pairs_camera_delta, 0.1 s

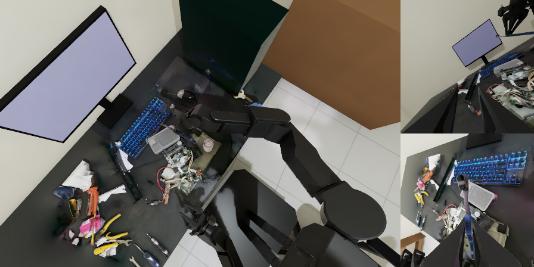R -104 -15 772, -60 32 74, 36 -71 60, 13. L -66 321 732, -74 -67 -7, 43 -56 71, 37. Camera 961, 0 -24 -97

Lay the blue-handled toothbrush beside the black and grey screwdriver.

R: position x=-9 y=+72 z=-41 rotation rx=-3.0 ry=-8.7 rz=+4.7 grip=-13 | L: position x=+10 y=-30 z=-2 rotation rx=-0.1 ry=-1.4 rz=+0.8 grip=+1
